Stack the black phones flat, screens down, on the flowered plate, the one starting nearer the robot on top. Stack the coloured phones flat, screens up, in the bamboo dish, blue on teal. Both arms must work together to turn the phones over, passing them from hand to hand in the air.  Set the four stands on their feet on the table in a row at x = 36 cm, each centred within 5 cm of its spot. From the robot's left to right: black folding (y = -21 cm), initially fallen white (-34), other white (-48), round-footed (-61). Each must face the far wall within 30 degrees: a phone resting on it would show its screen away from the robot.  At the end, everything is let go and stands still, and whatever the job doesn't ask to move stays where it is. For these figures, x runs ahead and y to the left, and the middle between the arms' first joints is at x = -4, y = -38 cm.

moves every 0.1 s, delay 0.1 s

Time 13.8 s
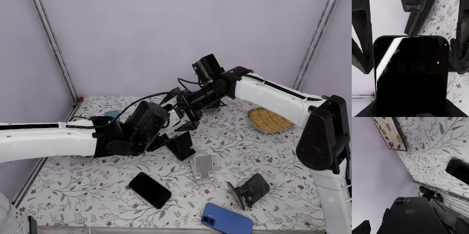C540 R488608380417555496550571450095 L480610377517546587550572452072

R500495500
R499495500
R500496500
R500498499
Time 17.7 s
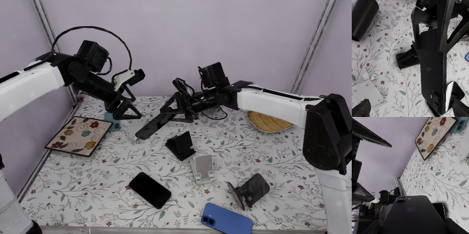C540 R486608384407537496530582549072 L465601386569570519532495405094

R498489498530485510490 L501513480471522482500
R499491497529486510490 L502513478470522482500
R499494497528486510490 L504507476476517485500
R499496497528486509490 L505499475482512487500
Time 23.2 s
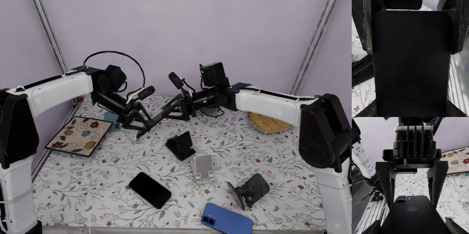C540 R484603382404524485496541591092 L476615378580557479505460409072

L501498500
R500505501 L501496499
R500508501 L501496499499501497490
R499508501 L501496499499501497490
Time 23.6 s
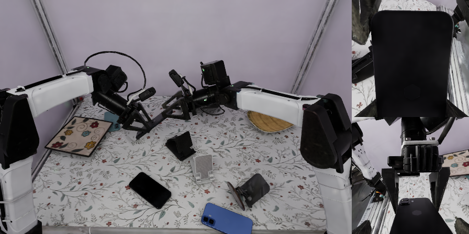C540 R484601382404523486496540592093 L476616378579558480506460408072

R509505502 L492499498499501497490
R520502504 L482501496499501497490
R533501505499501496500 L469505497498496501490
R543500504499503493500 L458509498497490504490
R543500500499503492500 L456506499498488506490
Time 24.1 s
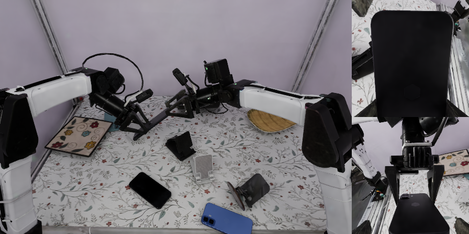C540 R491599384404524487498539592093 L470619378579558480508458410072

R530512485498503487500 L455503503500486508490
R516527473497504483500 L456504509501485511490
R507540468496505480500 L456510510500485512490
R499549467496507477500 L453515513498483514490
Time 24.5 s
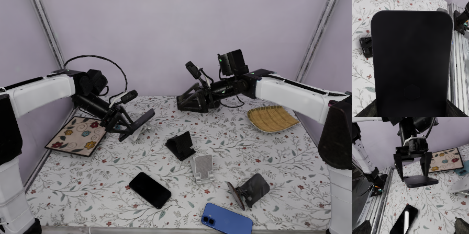C540 R498597380406532491504538593093 L457619380577563490522460411072

R494551469497509476500 L451517514497482514490
R494550473498510476500 L453515514497482514490
R494550475498511475500 L452514514498482514490
R494549477498512475500 L452514515498482515490
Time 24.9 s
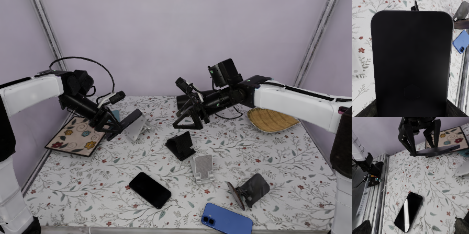C540 R493605370412548494513536592093 L444624386570571500539462416072

R495548479498512475500 L454514514498483514490
R495550479497513474500 L453515516498482515490
R496551479498514474500 L452516517498481515490
R497550481498514475500 L453516518498481514490
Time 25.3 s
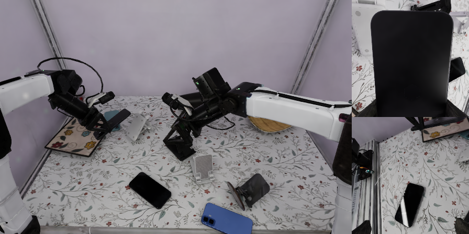C540 R488613362422562500525531592093 L432627390561579508555466424072

R496551482498514474500 L452518520498481514490
R496554483498514474500 L451519522498481515490
R496555486498514474500 L452521523498481515490
R494556488499513473500 L452524525498481515490
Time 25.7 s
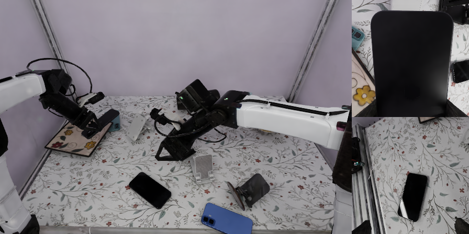C540 R484619354432573505535527590093 L421630394551584515568471433072

R494557488499514473500 L451524528499480515490
R496554489500513474500 L451522529500480515490
R498556489500513473500 L450522531500480516490
R500557490501513472500 L450522532501479516490
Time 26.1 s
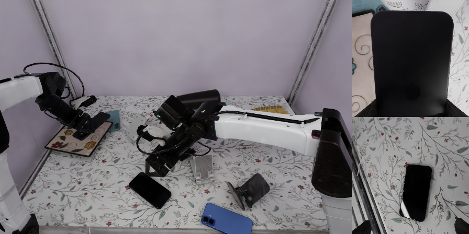C540 R478631348448585509546519586093 L408637399538591519581478446072

R501556493501513473500 L452522531501480516490
R507552496501511476500 L453527529501479516490
R513547499501509480500 L454530528501479517490
R516540503501508484500 L456531527501479516490
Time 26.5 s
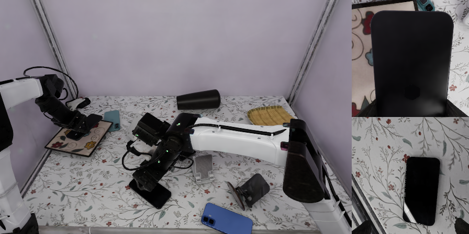C540 R474639345461591511554512584093 L399643404526594521589485457072

R514530505502506487500 L465522522502484513490
R511531505502505488500 L473522517502487510490
R509534504502505488500 L479521513503490508490
R509534503502504488500 L483518510503492507490
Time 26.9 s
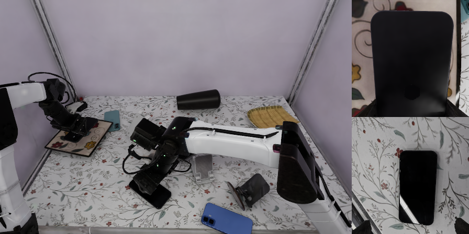C540 R475643345466593513557509581093 L393650409515596524594493468072

R509536501501504488500 L485524506501493506490
R509534501501504488500 L486526503499493506490
R509530502502503489500 L487523503499494506490
R510527502502503490500 L487522502499494506490
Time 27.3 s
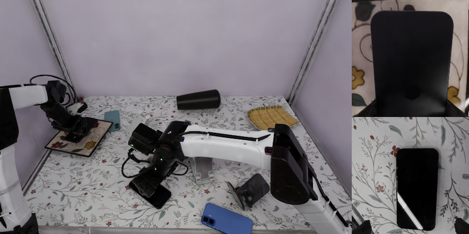C540 R474648345470594513559508581093 L392654410513596525595495470072

R511525501502503490500 L487520502500494505490
R511524501501503490500 L487521501500494505490
R511525501501503490500 L487522501500494505490
R510525501501502490500 L487522501499494505490
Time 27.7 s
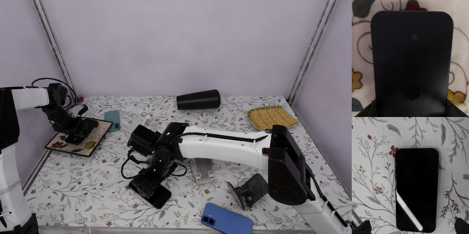C540 R474648345470595514559507580093 L391656410512596526595496470072

R511526501501502490500 L487520502499494505490
R511524501502502490500 L487517502499494505490
R511523501502502491500 L488514501500494505490
R511523501502502491500 L488512500500494505490
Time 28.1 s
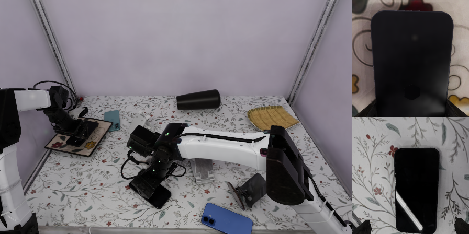C540 R474649345471595514559507580093 L391659410511596526596496471072

R511523501501502491500 L488512500499495505490
R511522500501502491500 L488510500499495505490
R510517500500502493500 L488509501500495505490
R506507500501501496500 L490509501500496504490
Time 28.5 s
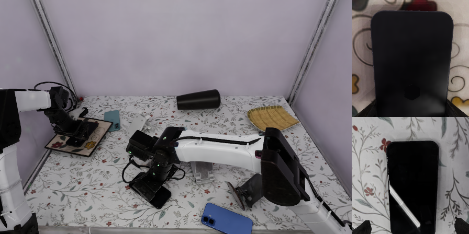C540 R477655345478597515561502579094 L390660410509596526596498473072

R502499500 L493507500500497503490
R500497500 L496505500
R500497500 L498502500
R500497500
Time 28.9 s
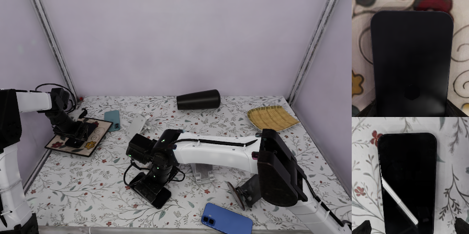C540 R477655346480597516561500579094 L389661411506596526597501475072

R500497500 L501501498
R500497500 L501501498
R500497500 L501501498
R500497499 L500501498
R500497500 L501501498
R500497500 L501501498
R500497500 L501501498
R500497500 L501501498
R500497500 L501501498
R500497500 L501501498
R499497500 L500501498
R499496500 L501501498
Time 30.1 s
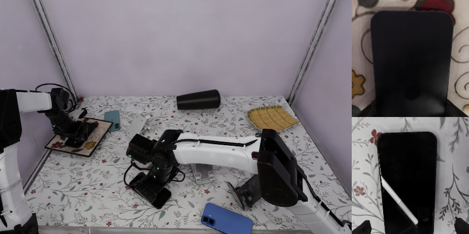C540 R477655346480597516561500579094 L388661411506596527597501475072

R499497500 L501501498
R499497500 L501501498
L500501498
L500501498
L501501498
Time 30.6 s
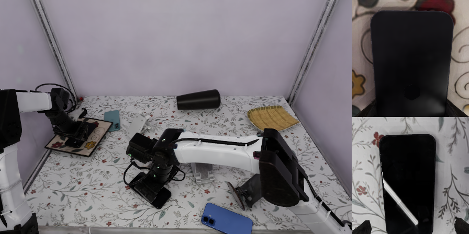C540 R477654346479597516561500579094 L388661411506596527597501475072

L501501498
L501501498499500499524
L500501498499500499524
L500501498499500499523
L502501499
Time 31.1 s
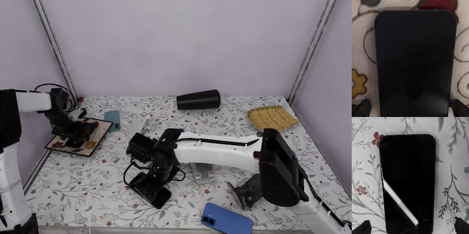C540 R477654346479597516561500579094 L388661411506596527597501476094

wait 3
R498509500
R497515500
R496519500
R497522500
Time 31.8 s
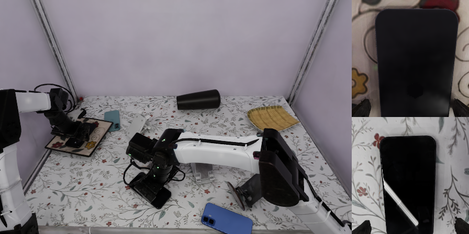C540 R477655346478596516561500579094 L388661410506596527597501476094

R497523500
R497525500
R498527499
R498529499
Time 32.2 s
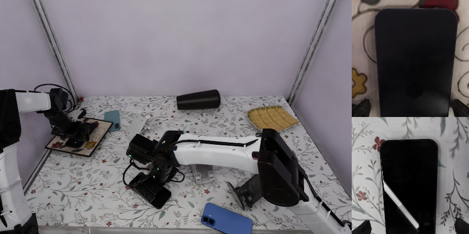C540 R476656346477596517561501579094 L388661410506596527597500476094

R499532498498500497500
R500531498498500497500
R501529497498500496500
R502525498498500496500
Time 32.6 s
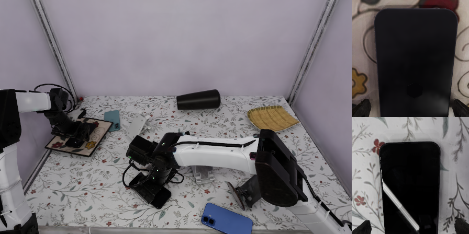C540 R475658347476596517561501579094 L388661410506596526597500476094

R501523498498500496500
R501522498498500497500
R501521498498500497500
R501518498
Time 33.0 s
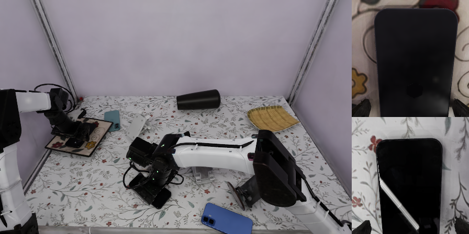C540 R475661347478596517561501579094 L388661410506596526597500476094

R500512498
R500505499
hold
hold
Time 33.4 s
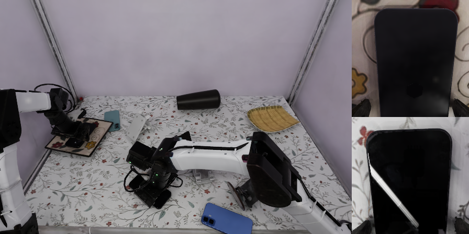C540 R475664346479596516561501579094 L388661410506596526597500476094

hold
hold
hold
R501501499500500499460
R501501499500500499460
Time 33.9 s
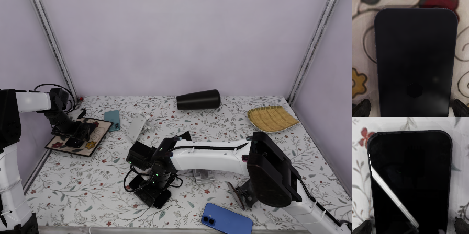C540 R475664346479596516561501579087 L388661410506596526597500476094

R501501499500500499460
R501501499500500499460
R501500499500500500460
R501500499500500500460
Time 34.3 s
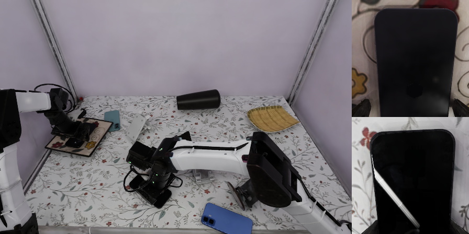C540 R475664346478596515561501579072 L388661410506596526597500476094

R501491499
R501481499
R501470500497500506490 L500490498
R501459500494500513490 L500480497
R499448503492500521490 L509464493502501492500
R498438504490500528490 L516448490504501485500
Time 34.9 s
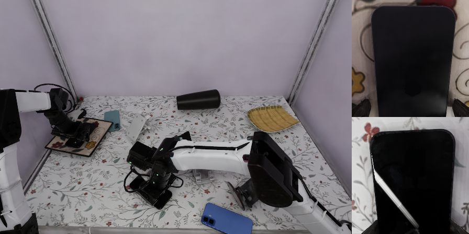C540 R476663344478597512561504579072 L389661409508597524597498476094

R492429512491501534490 L528438488508501479500
R485422518493502539490 L539429488512501475500
R480431516497501533490 L530438494513500481500
R479434514498500531490 L531449491511499482500
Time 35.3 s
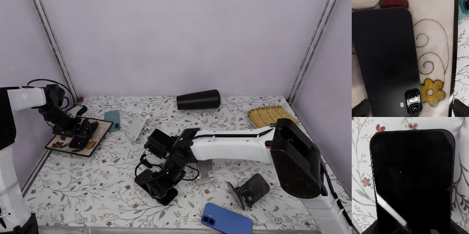C540 R480654346458591501561527575072 L399649405529592526594478472094

R481438512498499530490 L532461488508499482500
R486441511497499529490 L533467486506499482500
R490437514497499530490 L538462487508499481500
R488430519497500533490 L542456490511500481500
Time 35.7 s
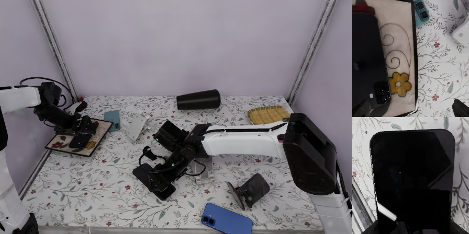C540 R479650346445584495557541571072 L407644400544586525589462473094

R488429518498499532490 L541457492512499481500
R488429518498499533490 L542457493513499480500
R489429517499498533490 L542458494513499479500
R491431515499498532490 L539460494513499480500
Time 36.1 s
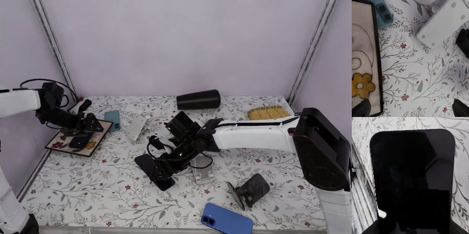C540 R479643351431572492550556566072 L420638395559576528580447472094

R493430516499498533490 L541458494513499480500
R493427518499498534490 L542457495514499479500
R494428517500497533490 L540458495514499480500
R495426518501497533490 L541457495514500479500
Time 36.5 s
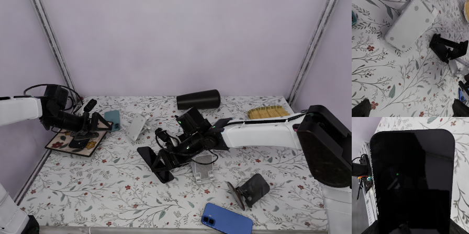C540 R480638355419558489542569559072 L432633390572563530570435471094

R497426518502497534490 L541456495514499478500
R498427516502497533490 L539457496514499479500
R501427517502497533490 L540455495514499478500
R502425519503497534490 L541452496515499477500
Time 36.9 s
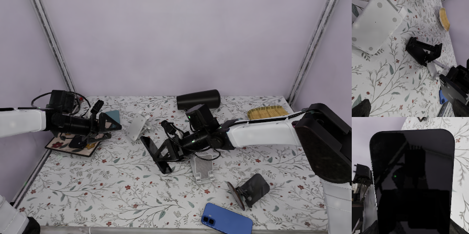C540 R480633359411544488532579553072 L443629386580551531559425469094

R503428518504496532490 L538452496516498478500
R505433519504496532490 L539451495516498477500
R506439519503496531490 L539447494517498476500
R507450518503497529490 L536447495517497476500
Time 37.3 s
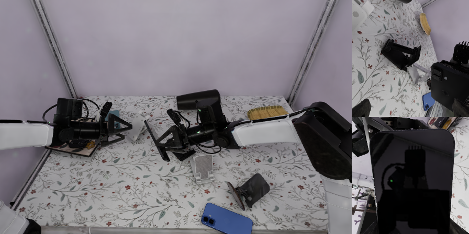C540 R481621366403520488512587548072 L457625382589533532543416467094

R510462519501497528490 L536444495517497475500
R512466520501498527490 L535444496516495474500
R513466519503498527490 L531447498515494475500
R512464513506499522490 L519457501513493481500
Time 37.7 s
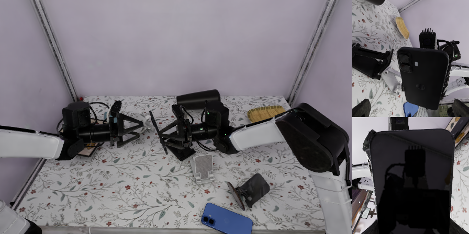C540 R482621372401501488497592539072 L470618377595514530525411461094

R510460506509499517490 L506462506511492486500
R507456501512499514490 L497466509511491490500
R506458500513499512490 L496472508510492492500
R506462501512500510490 L498476507509493494500
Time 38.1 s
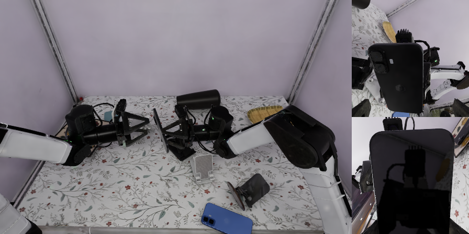C540 R483620373401494488489592537072 L473613377595506531519411459094

R505465502512501509490 L499478507508494495500
R505468503511501508490 L502479507507494495500
R504471504509501507490 L504478508508494495500
R503474503508501506490 L510476511508494495500
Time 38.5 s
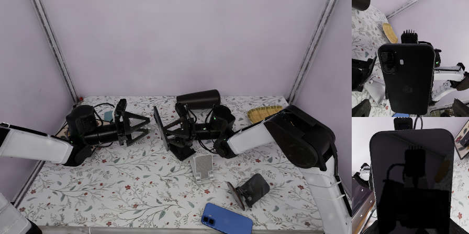C540 R484618373401491486486590540072 L474614377595506532519411459094

R501478501506501504490 L514473514509494494500
R500484499504500503490 L511469514510494494500
R500492499 L510468515510494494500
L508467514510494494500
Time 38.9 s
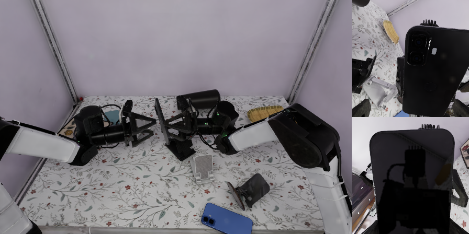C540 R485610374402486486481586547072 L479616378595507531520410460094

R499507500 L509468514510494494500
R499508500498500498490 L509470513510494494500
R499508500498500498490 L508471512509494494500
R499508500498500498490 L507471513509494494500
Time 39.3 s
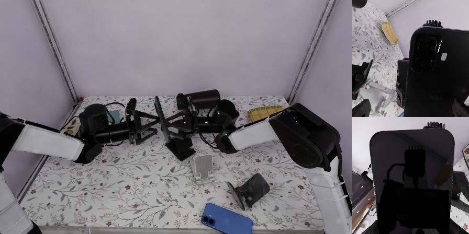C540 R485610374402486486481586548072 L482616380595507531519411460094

R499508500498500498490 L507469513509494494500
R499508500498500498490 L506468512509494494500
R498508499498500498490 L504468510509494494500
R497508498498500498490 L503468508509494494500
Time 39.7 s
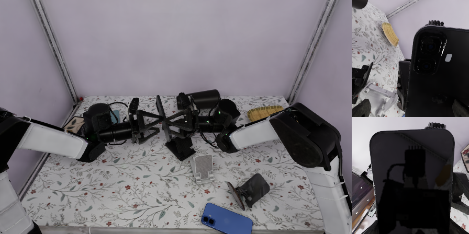C540 R486610375402486487481586548072 L483616381595507532520411460094

R497508497497499498490 L502468507509495494500
R497507497497499498490 L502468507509495494500
R497507497497499498490 L503468507509495494500
R497507497498499498490 L503468507509495494500
R497506497 L503468507510495494500
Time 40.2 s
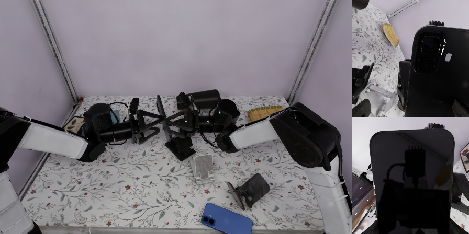C540 R486610375402486488482586548072 L483616382594507532520411460094

R497506496 L503467507510495493500
R497506496 L503467506510495493500
R497505496 L503466506510495493500
R497505495 L503466506510496493500
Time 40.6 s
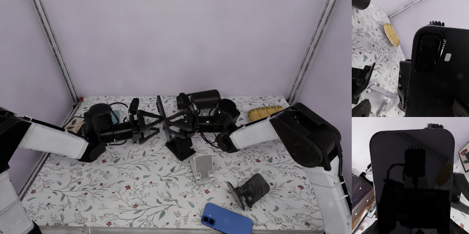C540 R486610376402487488483586548072 L483616382594507533521410461094

R497504495 L503466506510496493500
R497504495 L498466504510496493500
R497504495 L494466502510496493500
R497504495 L492466501510496493500
R497504495 L489466501510495493500
R497504495 L486466499510495493500
R498503496 L484466498510495493500
R499502497 L484464498511495493500
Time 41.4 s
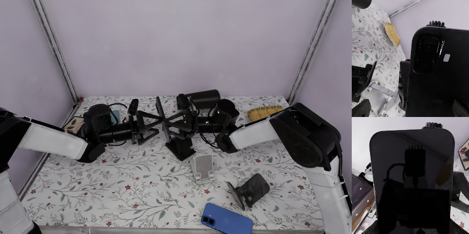C540 R485611375402488487483587546072 L482617381594508533521410461094

L486464499511496493500
R502501501 L488464501511496493500
R503501503 L490464501511495493500
R504501504 L491465501511496493500
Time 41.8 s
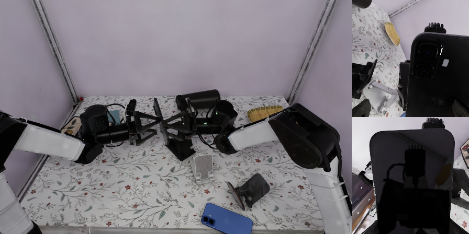C540 R484611373402488486483587546072 L481617381594508532521410461094

R504500504 L492465500511496493500
R504500505 L492466500511496493500
R503499504 L492468501510496494500
R502499503 L494476502508496495500
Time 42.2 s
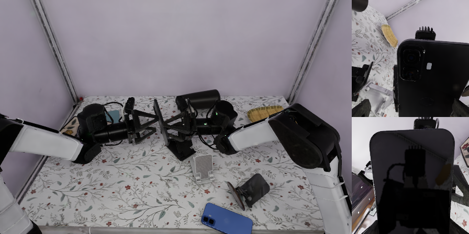C540 R484612373402488486483587545072 L480611380594502533518412456094

R502499503 L496487503504497497500
R502499503 L498498503
R501500503 L499504503
R501500503 L500505502
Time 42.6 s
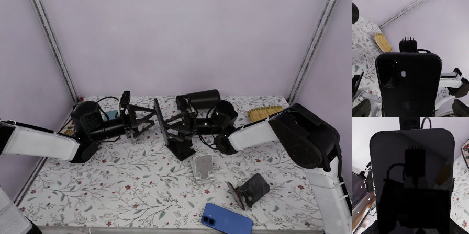C540 R484611373402488486482587546072 L479607380594498535516413453094

L500505501
L501505501
L501505500
L501504500
L501504500
L501504500
L501504500
L501504500
L501504500
L501503500
